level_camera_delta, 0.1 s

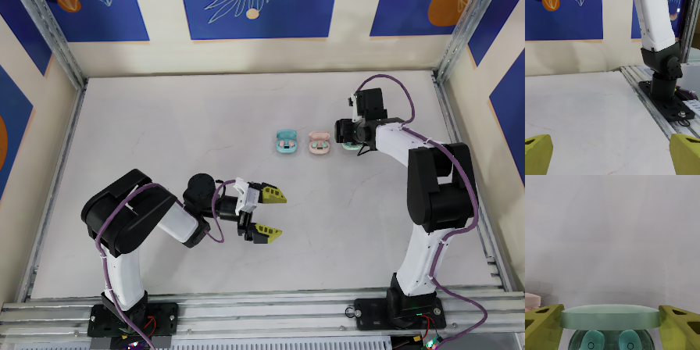R 241 897 666, -4 80 61, 100 2 4, 60. L 28 821 372, 99 1 -17, -17 -1 -99, 73. Camera 959, -1 86 51, 100 2 0

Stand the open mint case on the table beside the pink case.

R506513505502505498495 L500500500500500500501
